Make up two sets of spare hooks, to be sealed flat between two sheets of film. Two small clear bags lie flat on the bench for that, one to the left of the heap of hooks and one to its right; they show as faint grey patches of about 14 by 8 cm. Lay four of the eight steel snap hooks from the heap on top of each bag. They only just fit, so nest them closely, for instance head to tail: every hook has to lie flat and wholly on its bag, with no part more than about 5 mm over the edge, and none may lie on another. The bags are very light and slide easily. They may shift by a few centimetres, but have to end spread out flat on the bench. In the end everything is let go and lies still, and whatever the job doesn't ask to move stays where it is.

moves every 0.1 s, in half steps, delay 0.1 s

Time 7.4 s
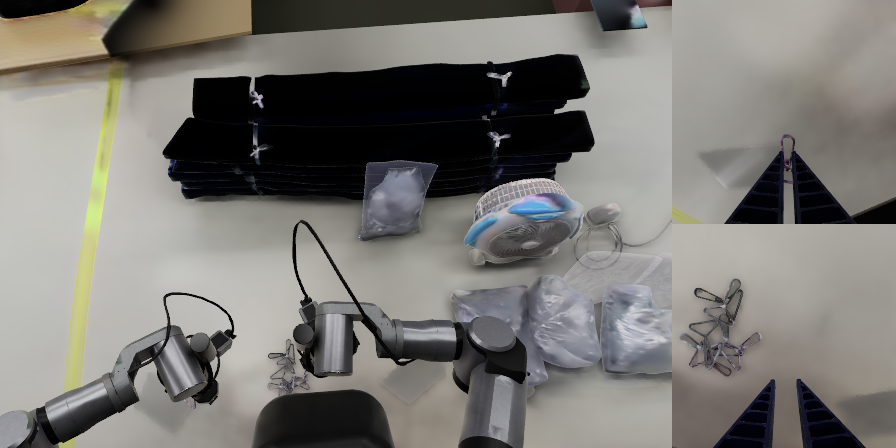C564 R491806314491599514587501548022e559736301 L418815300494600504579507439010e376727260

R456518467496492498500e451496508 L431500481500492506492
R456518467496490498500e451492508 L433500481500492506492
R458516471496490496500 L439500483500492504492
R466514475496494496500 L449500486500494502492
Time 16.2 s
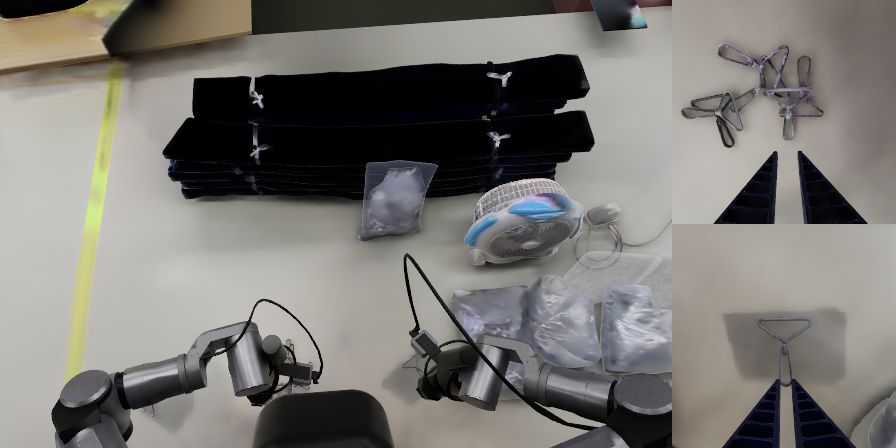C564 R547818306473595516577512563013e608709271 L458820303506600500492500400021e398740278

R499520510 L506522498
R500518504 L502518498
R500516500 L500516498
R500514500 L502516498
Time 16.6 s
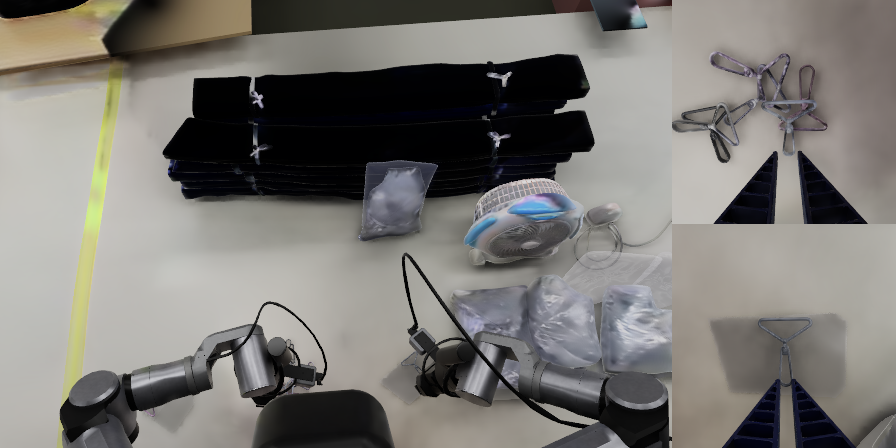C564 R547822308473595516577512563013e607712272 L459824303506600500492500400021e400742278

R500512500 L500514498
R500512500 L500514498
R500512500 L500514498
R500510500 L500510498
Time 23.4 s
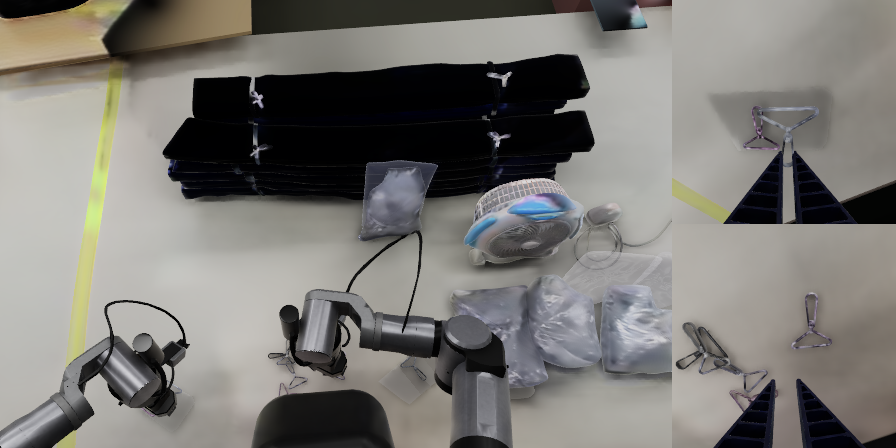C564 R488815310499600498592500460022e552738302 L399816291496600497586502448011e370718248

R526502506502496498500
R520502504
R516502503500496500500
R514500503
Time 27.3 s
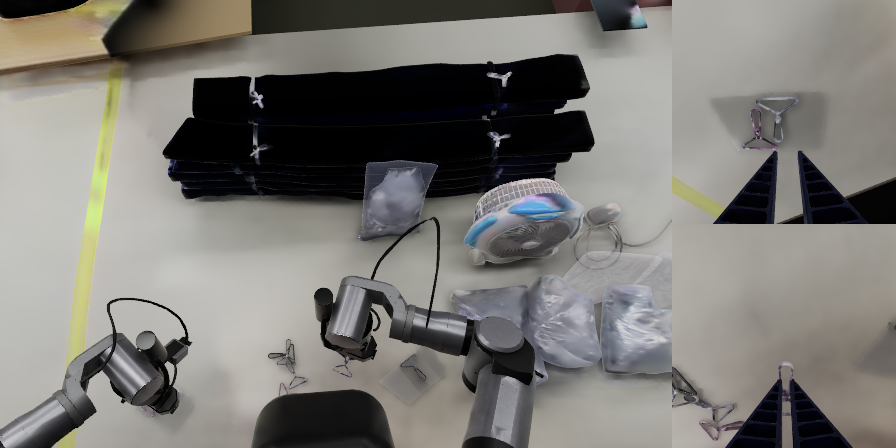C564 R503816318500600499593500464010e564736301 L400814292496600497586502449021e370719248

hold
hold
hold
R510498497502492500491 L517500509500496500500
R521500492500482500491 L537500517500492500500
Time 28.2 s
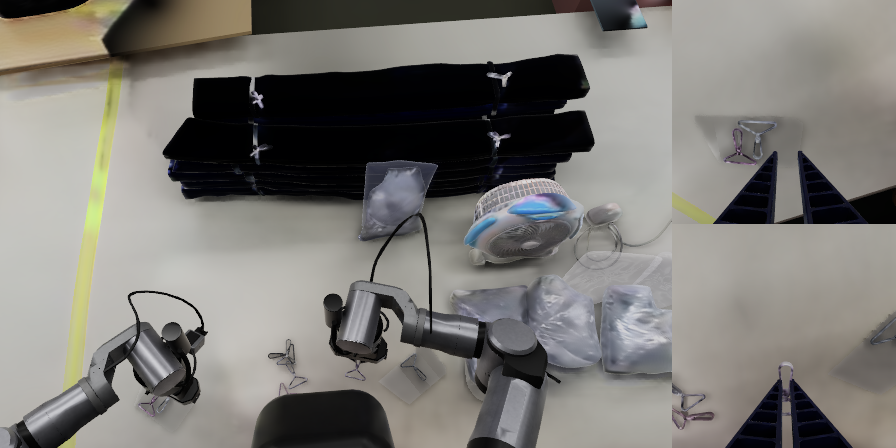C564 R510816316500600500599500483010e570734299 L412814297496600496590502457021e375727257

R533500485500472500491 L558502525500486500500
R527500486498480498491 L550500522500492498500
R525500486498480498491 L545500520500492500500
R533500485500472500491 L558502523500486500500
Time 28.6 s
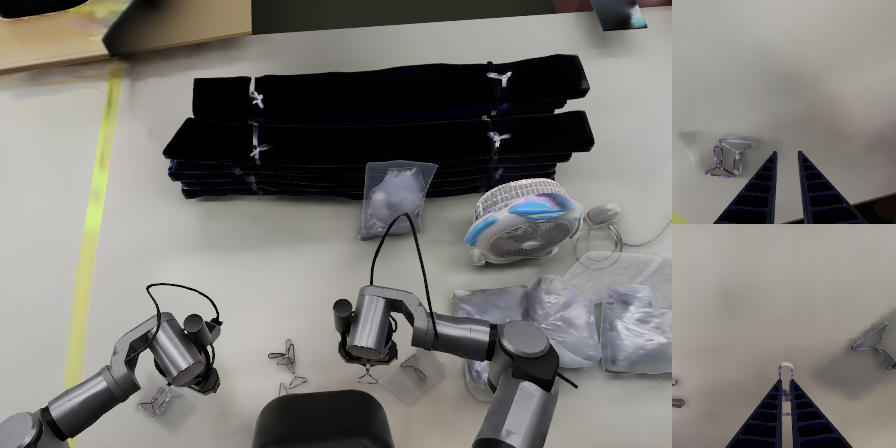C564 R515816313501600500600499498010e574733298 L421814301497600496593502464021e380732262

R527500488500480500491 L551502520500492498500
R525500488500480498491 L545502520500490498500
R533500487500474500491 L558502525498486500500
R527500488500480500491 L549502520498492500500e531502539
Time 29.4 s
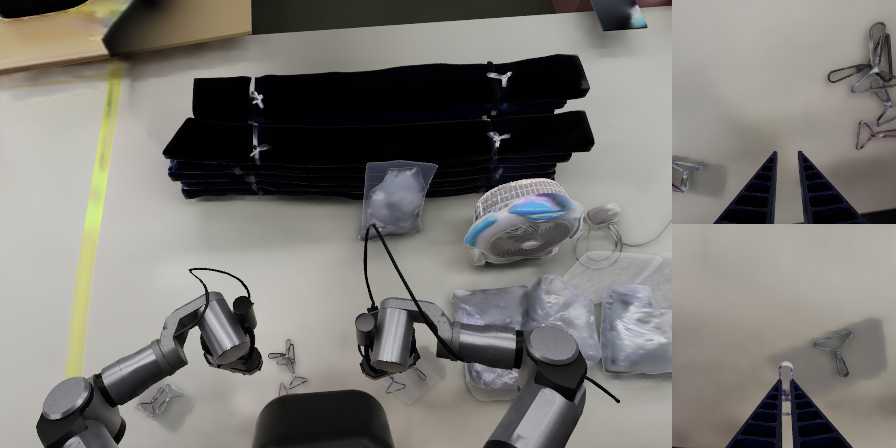C564 R527815309502600501594498533010e584728294 L443815310498600495598501480021e394738277

R531500486500474500491 L556502522500488500500
R527500486500482498491e519500483 L549500518500492498500e534492533
R521500488500484498491e517502485 L539502517500492500500e526484528
R521500490500482500491 L537502519500492500500
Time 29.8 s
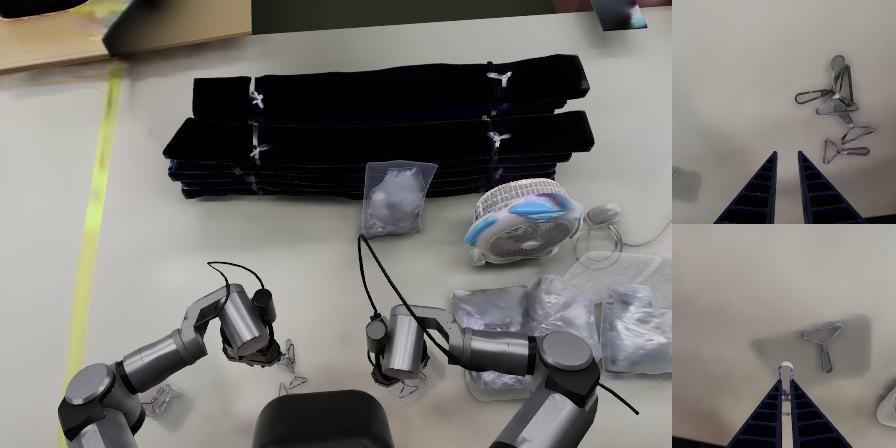C564 R533815306502600502588497547010e588726292 L452815313499600495599500488021e402739282

R521500492500484500491 L541502515500492498500
R517500491500486500491 L529502512500492500500
R510500495500492500491 L519500508
R508502495500494500491 L516500505e511486515
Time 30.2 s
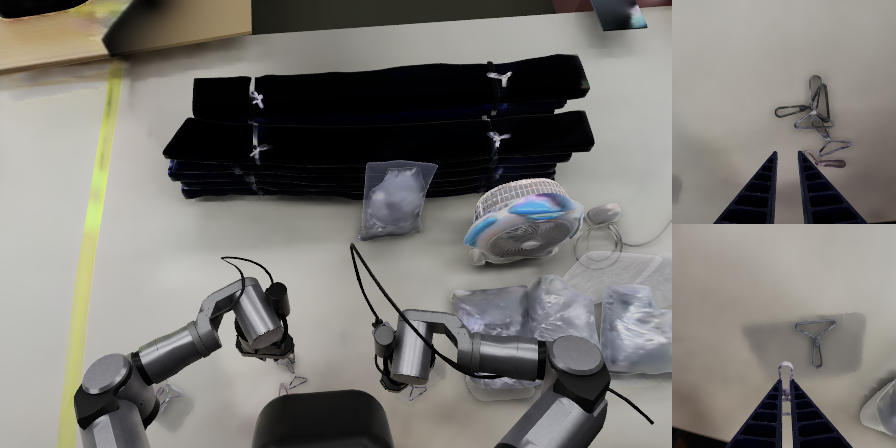C564 R537814305502600502582497557010e591725289 L459815316500600495600500493021e407738286

R508502495500492500491 L516502505500496500500e511484515
R508502495500494500491 L513500507
R508502495500496500491 L514502505
R508502495498494500491 L516502503500498498500
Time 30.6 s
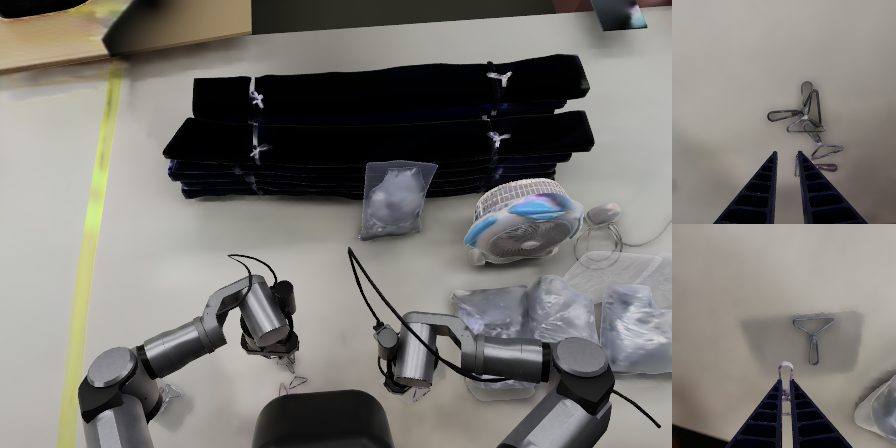C564 R538814304502600503580497560010e593724289 L461815318499600495600501495021e409737288

R506500496 L514500503
R506500496500496500491 L514500505500498500500
R504500498 L510500505
L504500502e503488508
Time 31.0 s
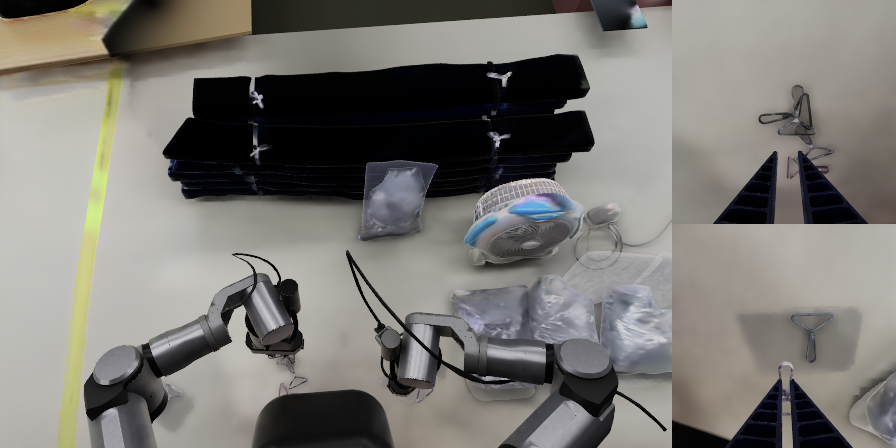C564 R540814304502600502578497563010e593723288 L464815318500600495600500497021e411737289

Le500488506
hold
hold
hold
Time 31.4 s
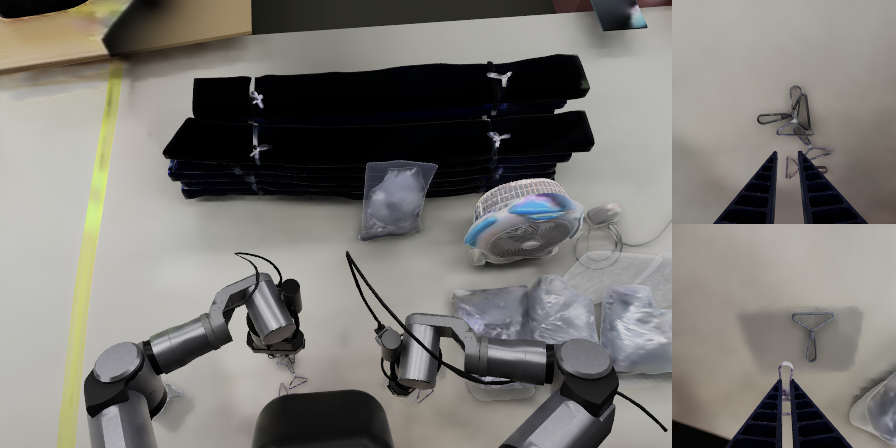C564 R540814304502600502578497563010e593723288 L464815318500600495600500497021e412735290

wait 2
R495522512 L508522521
R492542521 L515542541
R492542521 L517542541
R497536512 L506534523
R500534504 L502532506
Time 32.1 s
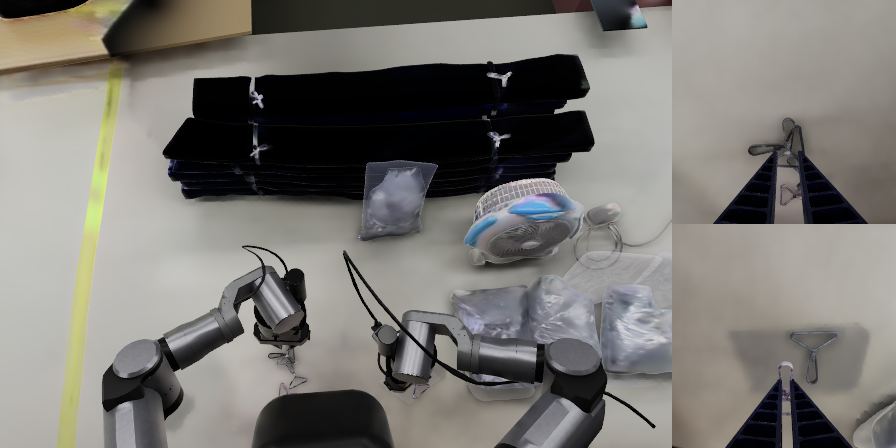C564 R538821307502600502577497563010e591727289 L467822325500600495600500497021e418737291

R502528498 L500526498
R500518500 L502520496
R500508500500498500514 L502510498500502500479
R500502500500498500512 L502504496498502500479
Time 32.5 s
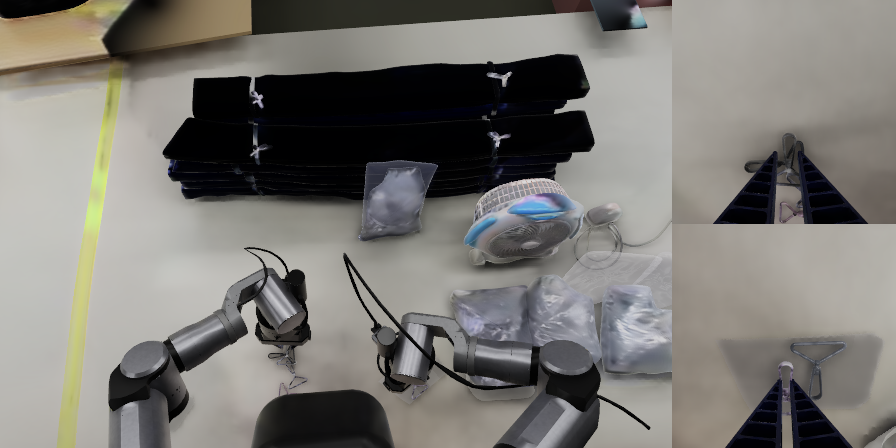C564 R538826307502600502577497564010e590730289 L466827326500600495600500497016e420739291

R500502500500500500509 L502502498500500500492
L502502498500500500492
L502502496500502500492
L502502496
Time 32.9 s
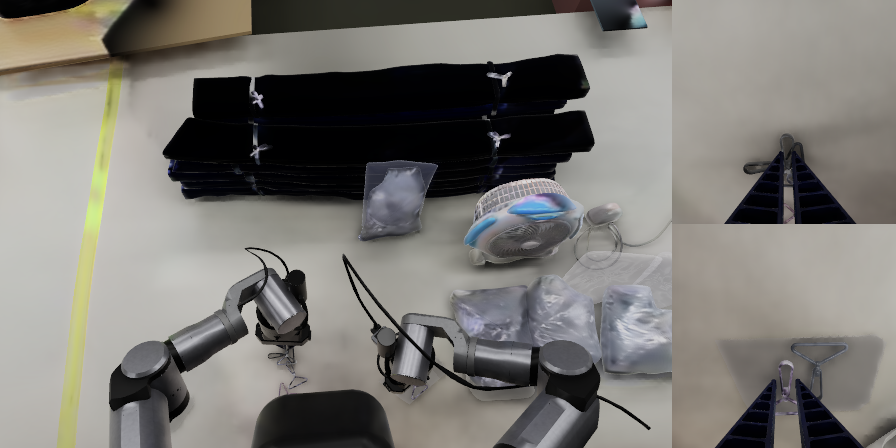C564 R538826307502600502577497564020e590729289 L467827326499600496600500496010e420739291

R500490500 L500490496
R500480500 L500480498
R498464500 L496466502
R496454498 L494454502
R493450489 L486454497
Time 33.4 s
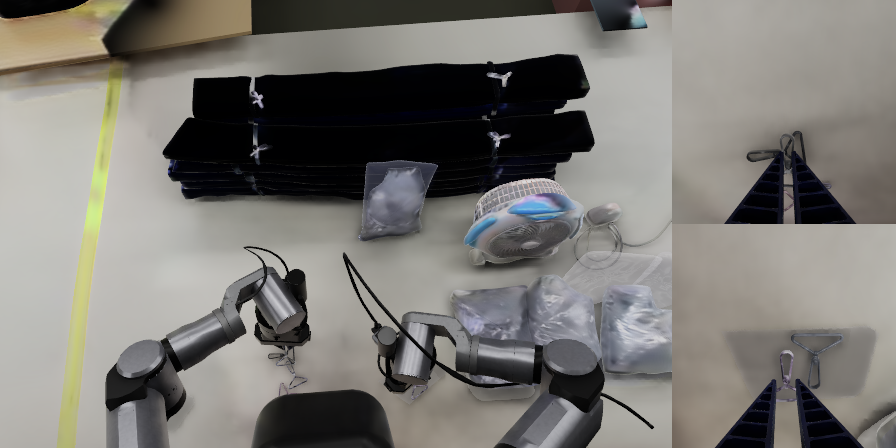C564 R538822306502600502577497564020e591727289 L466823325499600495600500496010e418738291

R492448479 L478456494
R495468486 L484474497
R498488500e502504496 L496490502
Re500508496 L502496502
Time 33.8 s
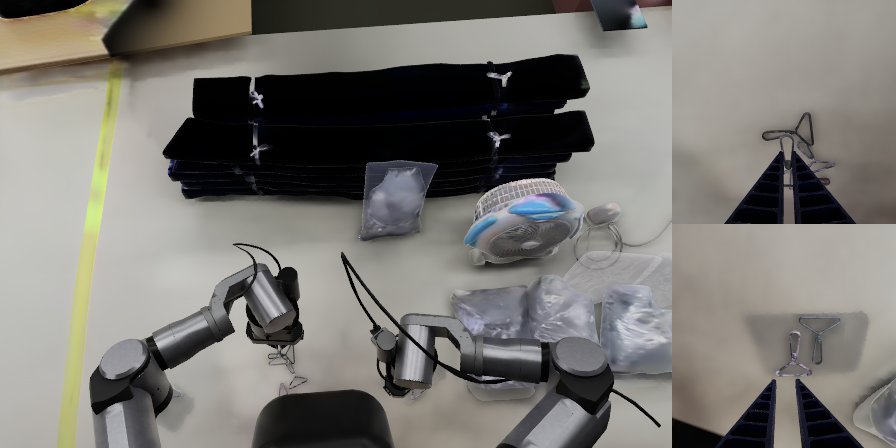C564 R538814304502600502577497564020e592724289 L463816324499600495600500496010e414735291

L500498502
L500498502
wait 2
R476500498500492500500 L477498488500506500492
R452502496500484500500 L454498472502512500492
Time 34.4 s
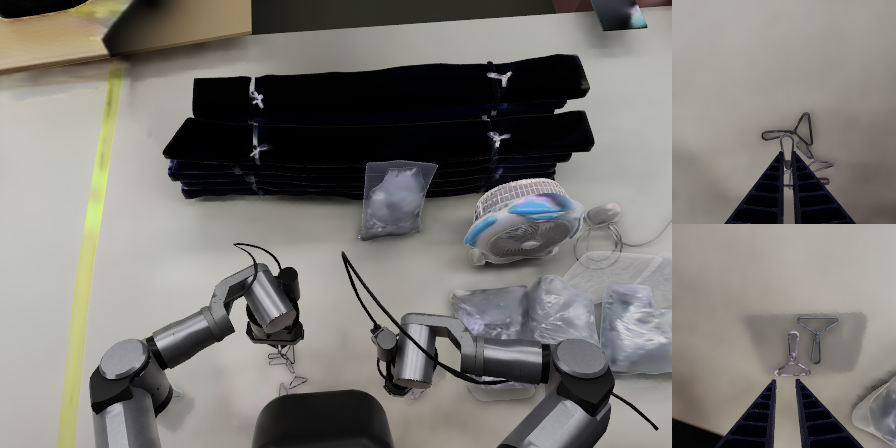C564 R536814304502600502576497565020e590726290 L462815323500600496600500494010e411734290

R442504495500478500500 L441502461502514502492
R442504495498478500500 L443502457502516502492
R440502495498478500500 L441502457504516502492
R442502495500478500500 L441502457504516502492
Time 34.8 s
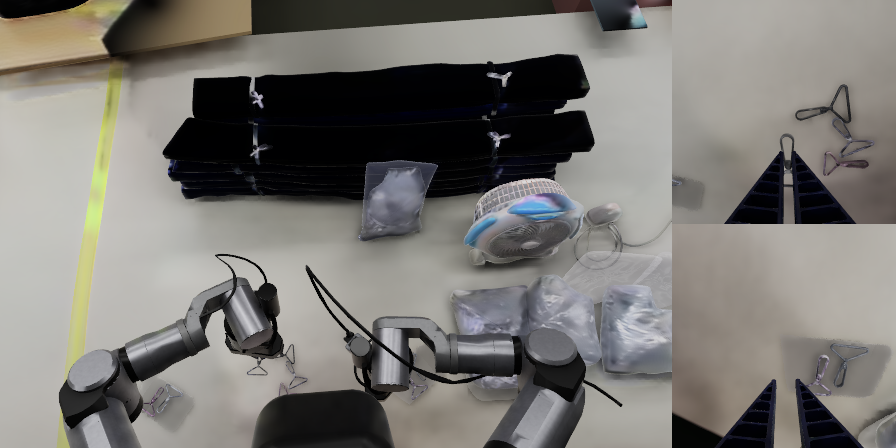C564 R525814302501600502566498576020e582730295 L451815317498600498599502485010e401733285

R442504495500478500500 L443502457502518502492
R442504495498478500500 L443502457502516502492
R440504495500480500500 L441502457502516500492
R442504495500480500500 L441502457502516500492
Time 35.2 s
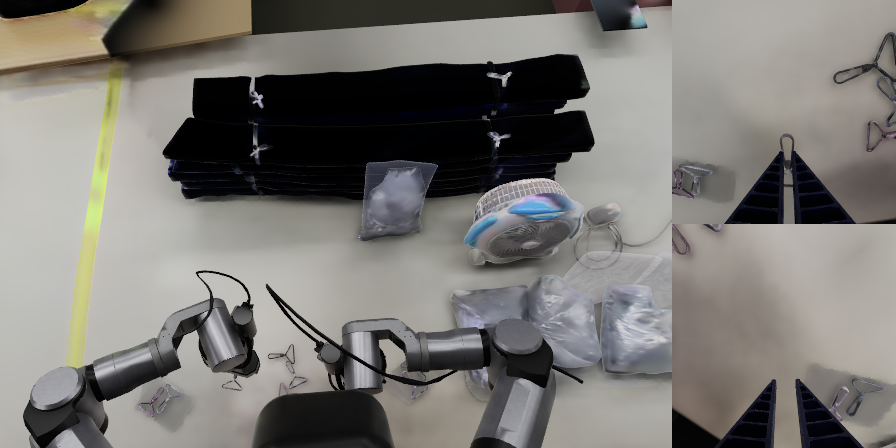C564 R512815301501600501552499585020e571733299 L438815309496600501596504474010e389729277

R442504495498478500500 L441500457504516502492
R442502497500478500500 L441500457502516502492
R442502495500478500500 L441502455502516500492e456478442
R442504495500480498500 L441502457504516500492e459476439
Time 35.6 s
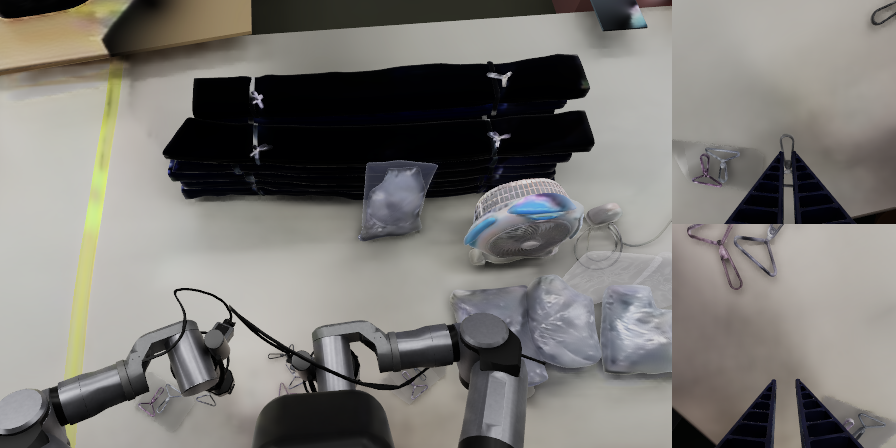C564 R497816300500600501535500594020e557735302 L424815300495600505592506461010e378722266

R444504496500480498500 L443502455502514500492
R450504496498480500500 L449500462502512502492
R458504499498486500500e453488506 L456500469502512502492
R464502499500490500500e459486507 L466502473500510500492
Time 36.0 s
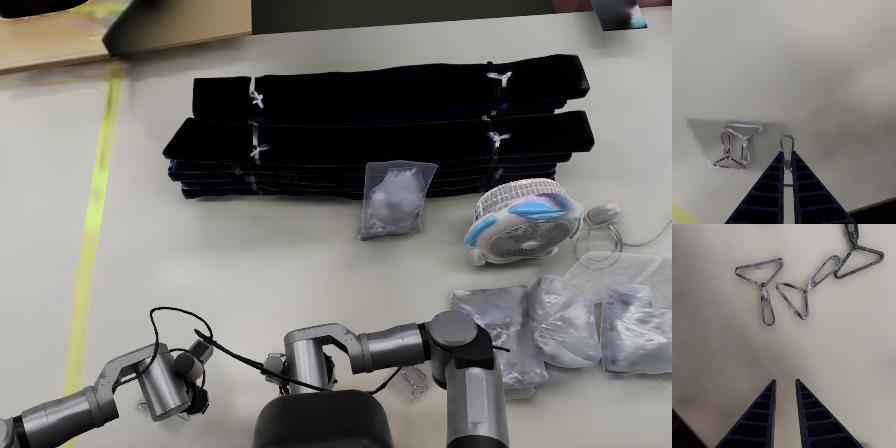C564 R488816298500600500523500597020e547736303 L414814293495600507588508453010e372717256

R478500502502492498500 L477502480
R484502499500494498500 L483502485500504500492
R484502499500494500500 L483502487502506500492
R486502499500494500500 L481502484
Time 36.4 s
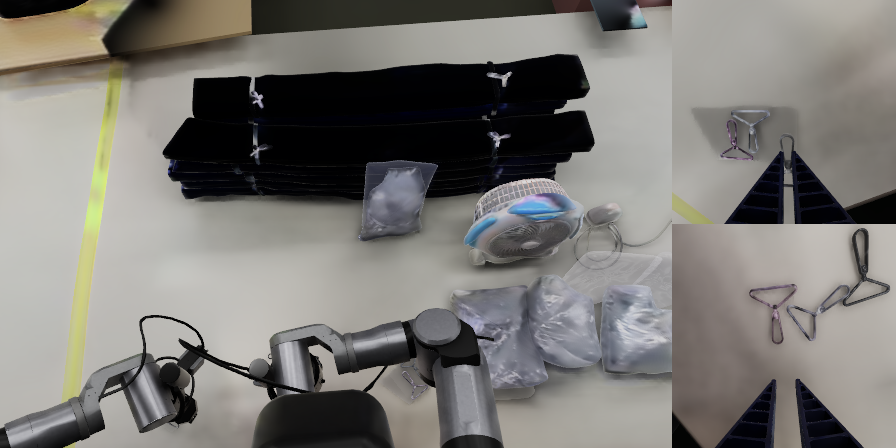C564 R482816298501600500517500599020e540734304 L409814290495600509586509449010e370712251

R486502501 L487502487500504500492
R488500501500496500500 L489502489
R490500499 L489502489500504500492
R490502499500496500500 L489502489
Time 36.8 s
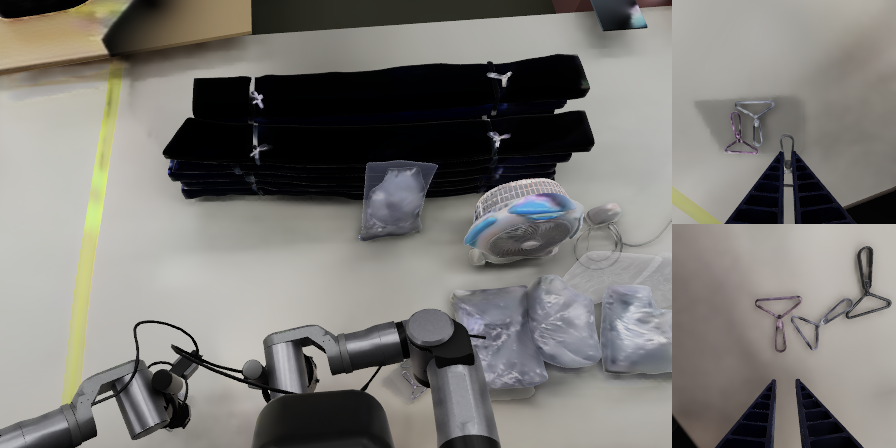C564 R480817298501600500514500599020e538734304 L406814288495599509584509447010e369709249

R490502499e488488503 L491502489
R492500499500498500500e490486505 L493502491
R496500504 L496502496
hold
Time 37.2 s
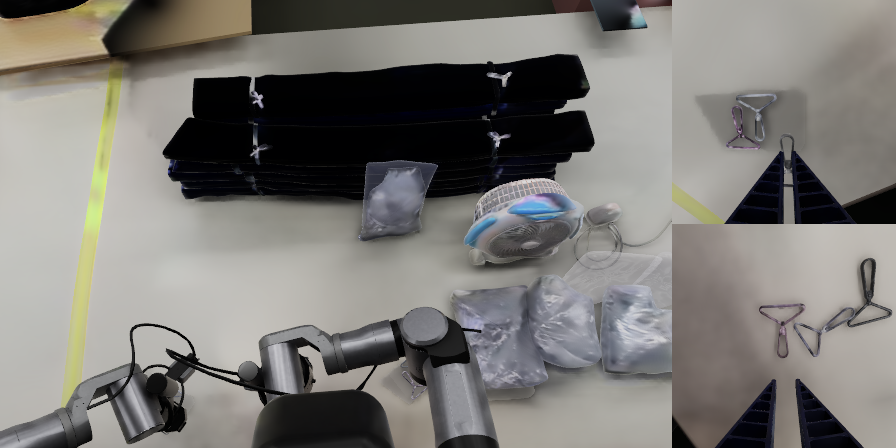C564 R478817298501600500512500599020e536732304 L405814287495599509584509447010e369708248

hold
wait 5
R488522499 L505526514500502500492
R478542498498504500500 L510550529
R486534497 L508538523
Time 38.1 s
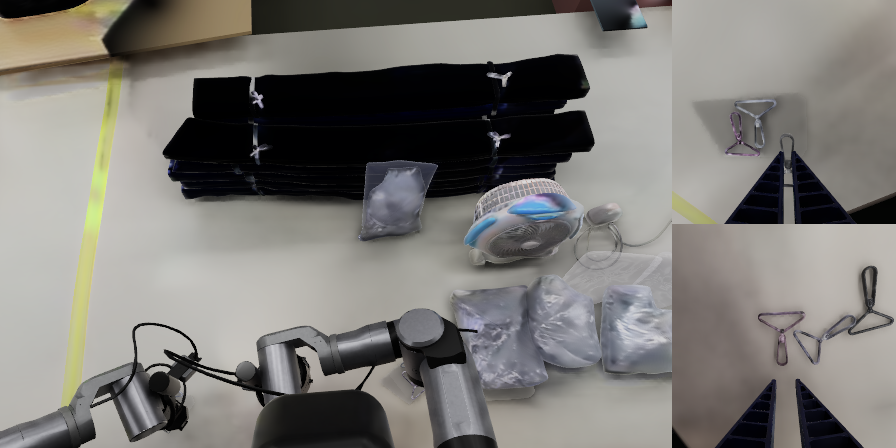C564 R476820298500600500512500599020e534733303 L406818289496599509584509446010e369711249

R498528500 L499526510
R500532500 L498530504
R502528498 L500526498
R502518498 L502518498
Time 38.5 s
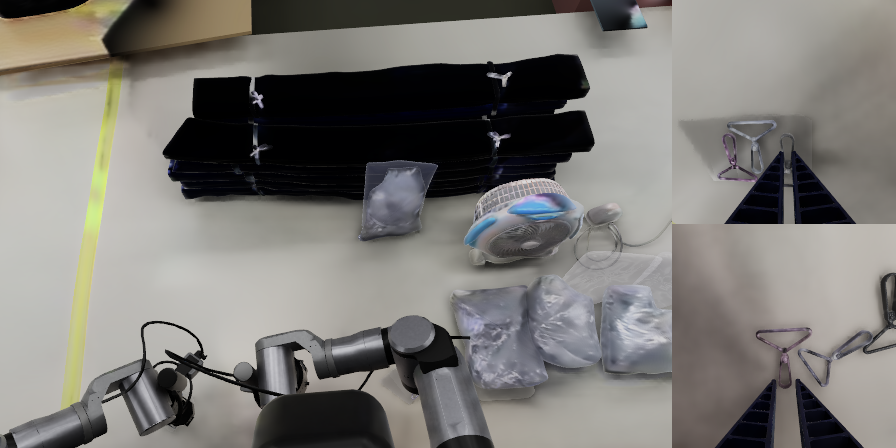C564 R475826298501600499513501599020e532736301 L406825291495599509584509446010e370717251

R502508498500500500480 L502508500500502500514
R502504498500500500480 L502502500500500500513
R500502500500500500490 L500500502500500500509
R500502500500500500490
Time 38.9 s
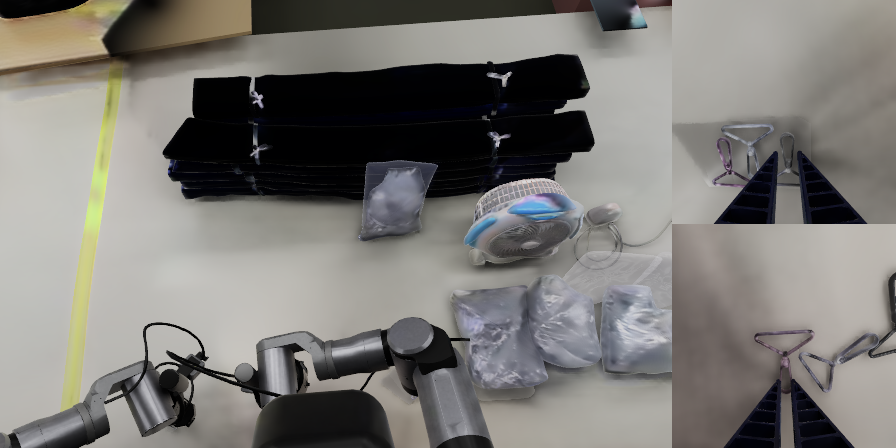C564 R475827298501600499513500599011e532737301 L406826291495599509583509445021e371719251

R500502500500500500490
hold
R500490500 L502490500
R500480500 L502480500
R504464500 L498464500
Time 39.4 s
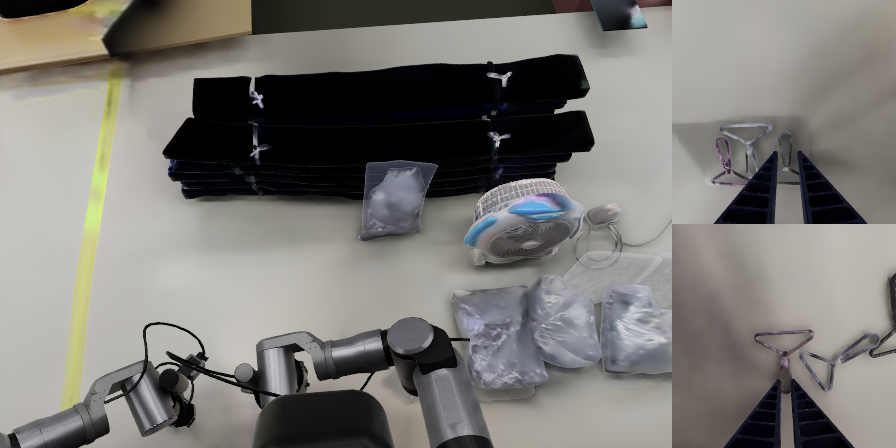C564 R475827297501600499513501599011e532737301 L407826290496600509583508445021e371718251

R506454502 L498454498
R514454505 L501450488
R521458508 L502448478
R516474505 L501470484
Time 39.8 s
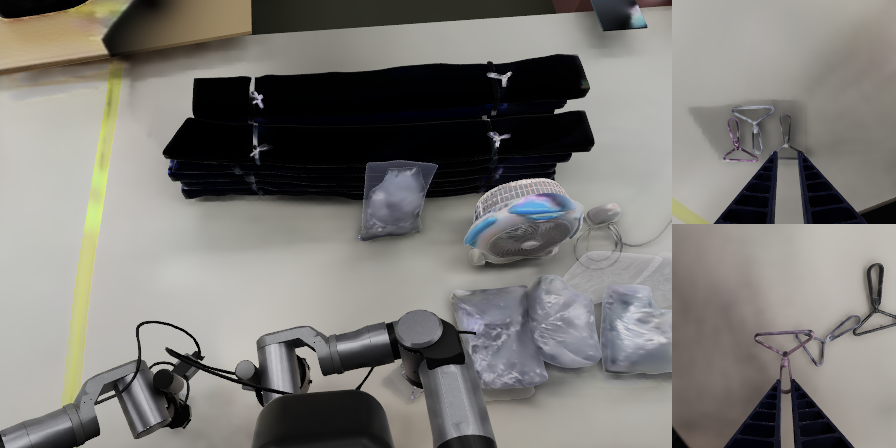C564 R477819298501600499513501599011e535734303 L407817288496600509583508446021e369712250

R504490502 L500490498
hold
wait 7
R520498500500510500490 L519502512500510500500
R542498501500518500490 L538502525498520500500
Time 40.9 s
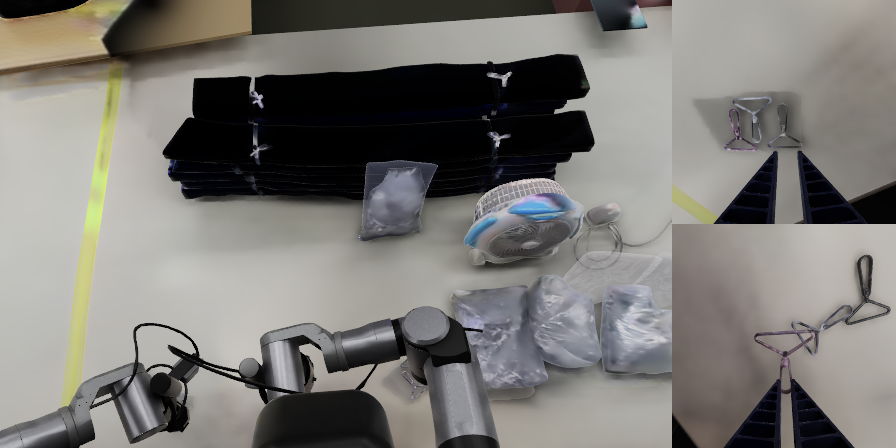C564 R479816298501600499515500599011e538732304 L407814287495600509582509444021e369710249

R556502500500522500490 L555504534498526498500
R560502497500524500490 L557504539498528498500
R552500496500520500490 L550504532496522498500
R552500498500520500490 L550504534496522500500
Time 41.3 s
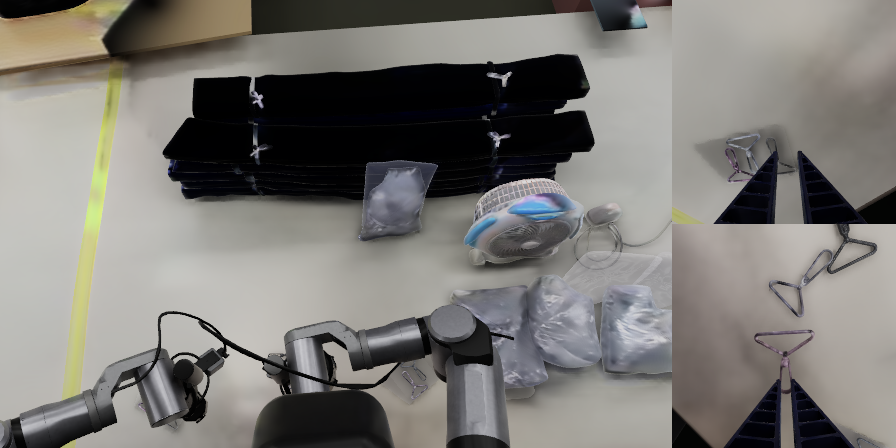C564 R491816299501600500531500595011e549732305 L418814294498600508571507430021e373717257

R558500499500524500490 L555506538498528500500
R552502498500520500490 L550504532498524498500
R550500498500520502490 L548504532496522500500
R556500498500524502490 L555506536496528500500
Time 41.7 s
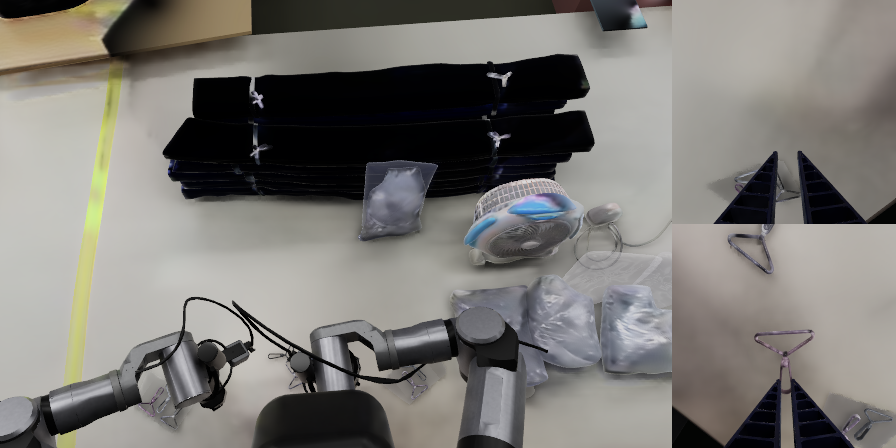C564 R503816299501600500548499588011e561731303 L429815302499600505555505417021e380724267

R550502498500522500490 L550504534498524500500e537532537
R550500496500522500490 L546504532498522502500e539530535
R558500497500524502490 L555506536498526500500
R550502498500520502490 L550504532498524500500
